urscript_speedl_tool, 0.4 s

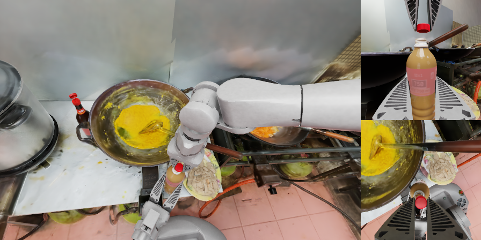R 84 588 215, 0 100 0, 92 0 -40, 28. L 75 724 206, 45 5 89, 89 -1 -45, 66. Camera 885, 12 81 57, 99 -14 0

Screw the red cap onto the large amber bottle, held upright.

speedl(in_tool([-0.002, -0.004, 0.012, 0.00, 0.00, -0.04]), a=5) # right
rq_move(255) # right
speedl(in_tool([0.000, 0.000, 0.000, 0.00, 0.00, 0.00]), a=5) # left
rq_move(201) # left
